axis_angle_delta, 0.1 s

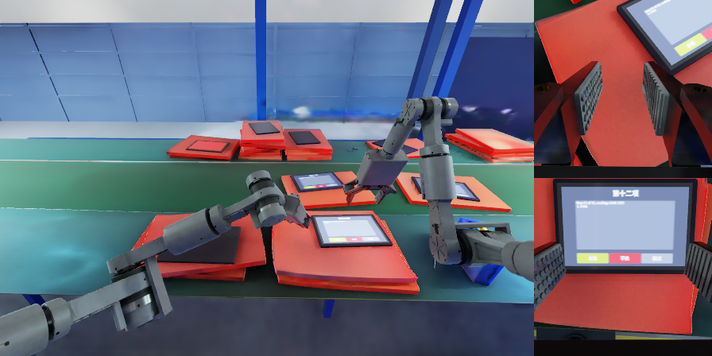R 647 -299 213, 31 2 -95, 4 -100 -1, 81. L 603 -91 171, 55 -33 -77, -50 -86 1, 31. Base. Camera 52 -2 638, 87 0 -50, 0 -100 0

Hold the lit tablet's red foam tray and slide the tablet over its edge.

right position: 0.0 0.0 0.0
left position: 0.0 0.0 0.0; rotation: 0.53 0.80 0.27 0.1
base: 0.9 0.1 0.0
